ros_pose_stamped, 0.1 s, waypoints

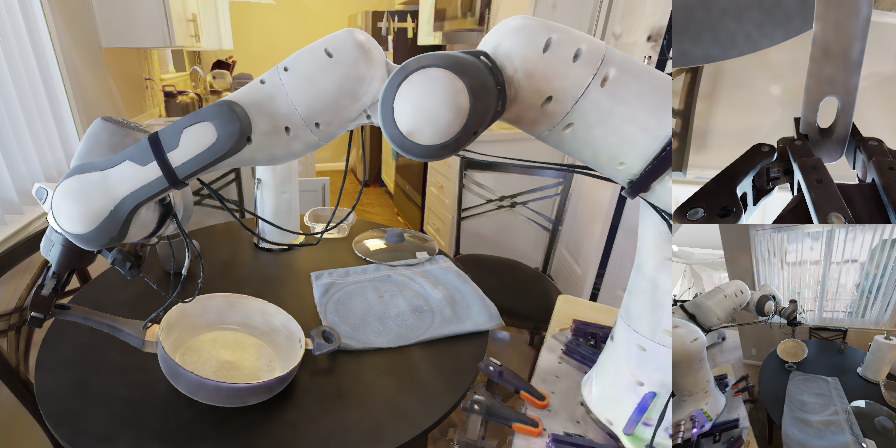R 799 421 198, 37 41 -84, -77 63 -3, 29. Camera 109 572 568, 54 -75 -39, -82 -58 -2
pose: {position: {x: 0.7995, y: 0.4212, z: 0.1978}, orientation: {x: -0.415, y: 0.864, z: 0.109, w: 0.265}}
gripper: {position: 0.0293}

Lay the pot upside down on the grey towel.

pose: {position: {x: 0.7770, y: 0.4036, z: 0.2774}, orientation: {x: -0.406, y: 0.874, z: 0.106, w: 0.244}}
gripper: {position: 0.0001}
